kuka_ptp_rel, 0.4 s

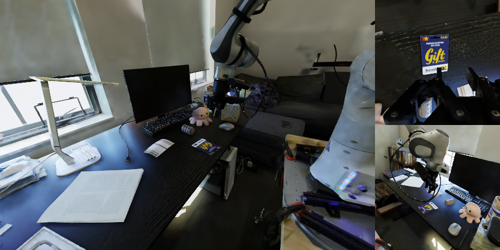R joints 3 0 -16 -145 30 145 -23, 458 -66 187, 11 26 -96, 22 94 28, 45. Camera 215 531 452, 50 -75 -44, -84 -54 -5

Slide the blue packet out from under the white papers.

PTP_REL {A1 -0.56, A2 9.05, A3 1.94, A4 4.74, A5 11.18, A6 -0.22, A7 -8.67}
GRIP(45.3)
